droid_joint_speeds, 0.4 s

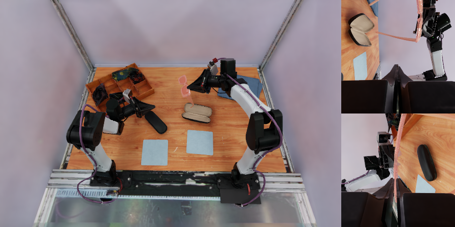R joints 11 99 79 -15 -51 50, 393 -76 232, 34 87 -36, 3 -40 -92, 5. L joints -6 100 28 70 53 -89, 328 113 156, 51 -86 -2, 3 0 100, 0. Camera -183 -6 952, 51 3 -86, 2 -100 -2

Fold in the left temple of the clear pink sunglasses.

[0.02, -0.07, -0.53, 1.01, -0.05, 0.68, 1.00, -0.34, 0.13, 0.09, 0.06, -0.33, -0.02, 1.00]
